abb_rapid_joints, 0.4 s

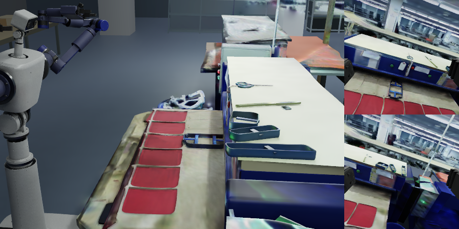R joints -26 -7 157 -128 114 107 30, 244 -498 805, 100 2 0, 2 -95 30, 82. L joints -60 48 -53 -136 -83 125 -96, 279 415 754, 100 -1 -1, -1 -95 31, 82. Base. Head 0 27. Camera 959 -1824 993, -10 93 -34, 99 10 0
T_ROB_R: MoveAbsJ [-26.4,-7.4,157.1,-127.9,114.2,107.5,30.5], vmax, fine, tool0;
T_ROB_R: g_MoveTo 82.0;
T_ROB_L: MoveAbsJ [-60.2,48.2,-53.0,-135.6,-83.2,125.4,-95.7], vmax, fine, tool0;
T_ROB_L: g_MoveTo 82.0;
Set_base [0.0,0.0,0.0];
Set_head [0.0,26.7];

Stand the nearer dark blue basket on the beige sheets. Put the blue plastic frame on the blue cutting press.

Set_base [19.9,2.8,0.0];
